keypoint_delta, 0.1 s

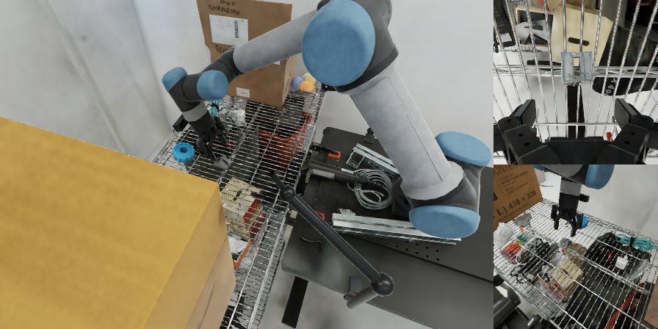R -105 693 650, 38 92 -13, 34 0 94, 80. Camera 770, -1 77 64, 100 1 0

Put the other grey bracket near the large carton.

R501505502501500496504499505
